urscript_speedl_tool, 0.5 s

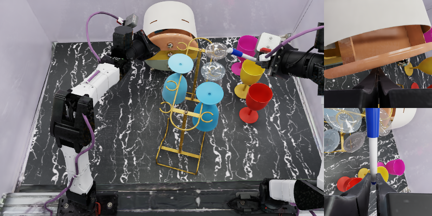R 244 552 466, -66 46 60, 30 -56 77, 9. L -42 749 705, 53 35 78, 74 -63 -22, 0. Camera 951, -3 86 51, 100 3 0

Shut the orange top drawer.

speedl(in_tool([0.000, 0.000, 0.000, 0.00, 0.00, 0.00]), a=5) # right
rq_move(255) # right
speedl(in_tool([0.017, -0.008, 0.021, 0.00, 0.01, -0.01]), a=5) # left
rq_move(255) # left
